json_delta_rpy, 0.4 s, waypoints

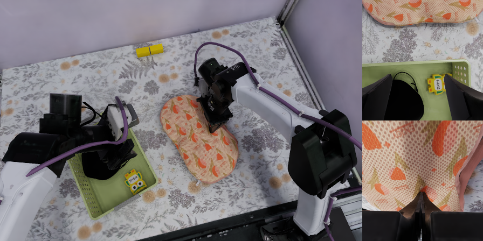R 353 -150 57, -1 22 -98, 13 -97 -22, 0. L 334 95 180, 11 -72 -68, -97 -23 9, 70. Camera 149 -3 772, 33 -8 -94, -24 -97 0

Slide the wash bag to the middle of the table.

{"right": {"position": {"x": -4.1, "y": 13.7, "z": 29.4}, "rotation": {"roll": 1.2, "pitch": 3.3, "yaw": -1.7}}, "left": {"position": {"x": 0.1, "y": 0.9, "z": 0.9}, "rotation": {"roll": -0.1, "pitch": -0.3, "yaw": 0.1}}}
